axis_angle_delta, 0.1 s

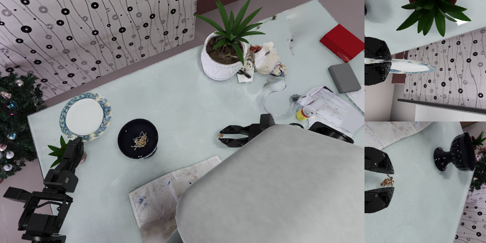R 281 -151 79, 43 70 -58, 82 -57 -8, 24. L 408 334 194, 87 -40 -30, 27 -12 95, 3. Camera 152 62 858, 29 -10 -95, -34 -94 0

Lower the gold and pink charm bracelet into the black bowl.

right position: 4.4 5.1 1.9; rotation: 1.00 -0.02 0.01 5.0; gripper: 0.0
left gripper: 0.0
